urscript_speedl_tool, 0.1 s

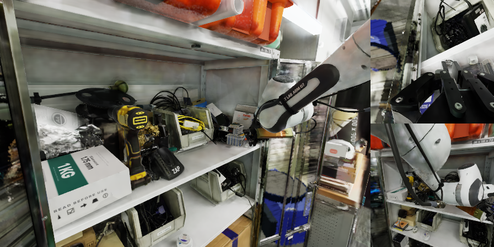R 320 271 817, -3 86 51, -100 0 -7, 15. Camera 603, 0 21 98, 100 -1 0

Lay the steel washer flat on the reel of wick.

speedl(in_tool([-0.026, -0.004, -0.049, 0.00, 0.00, 0.00]), a=5)
rq_move(219)
